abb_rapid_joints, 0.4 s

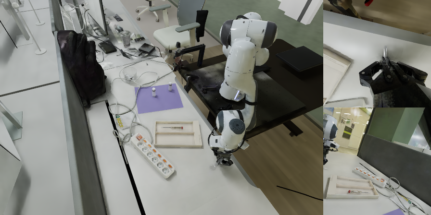R joints 32 32 14 -130 -24 162 56, 340 385 15, 0 0 -100, -17 99 0, 11. Camera 826 691 1018, -26 -60 -75, -92 40 0
MoveAbsJ [31.6,32.4,13.6,-130.5,-24.2,161.8,55.7], vmax, fine, tool0;
g_MoveTo 10.8;

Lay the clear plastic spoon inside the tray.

MoveAbsJ [31.6,33.2,13.5,-130.0,-23.9,162.2,54.6], vmax, fine, tool0;
g_MoveTo 0.0;
